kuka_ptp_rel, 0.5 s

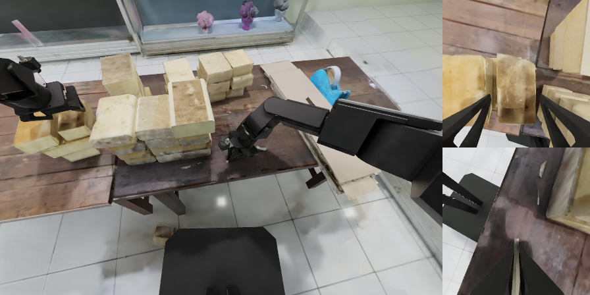R joints -52 21 80 -69 -22 64 20, 480 -27 13, -24 45 -86, 88 47 0, 7. L joints 84 -68 -108 95 110 44 -35, 562 460 167, 34 13 -93, 35 -94 0, 84. Torso joints 59. Base. Camera 215 25 545, 51 -3 -86, -2 -100 2

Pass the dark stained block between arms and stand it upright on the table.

R: PTP_REL {A1 -1.89, A2 5.05, A3 -0.75, A4 -3.61, A5 -8.81, A6 1.35, A7 6.51}
R: GRIP(2.7)
L: PTP_REL {A1 -3.11, A2 0.98, A3 0.06, A4 -1.32, A5 1.45, A6 -0.73, A7 3.63}
L: GRIP(85.0)
SET_base({forward 0.0, left 0.0, turn_left 0.06})
